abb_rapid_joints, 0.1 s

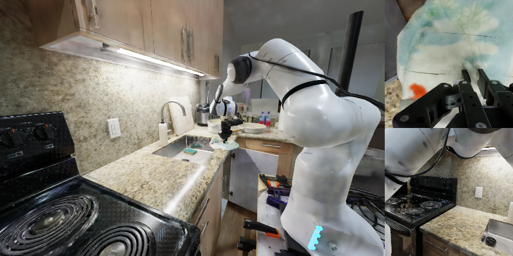R joints -42 43 -18 -92 16 133 -33, 374 -587 29, -1 0 -100, 54 84 0, 15. Camera 164 442 392, 42 -88 -24, -90 -43 -2
MoveAbsJ [-42.3,43.4,-17.7,-91.5,16.4,133.1,-32.8], vmax, fine, tool0;
g_MoveTo 14.7;

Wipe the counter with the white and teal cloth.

MoveAbsJ [-44.0,46.6,-17.3,-86.9,16.5,131.4,-34.3], vmax, fine, tool0;
g_MoveTo 0.0;
